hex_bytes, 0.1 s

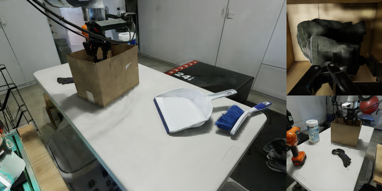R -206 265 732, -2 100 -2, -59 -3 -80, 53. Camera 438, -2 54 84, 100 3 0

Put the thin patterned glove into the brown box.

80081388A800800800DAE
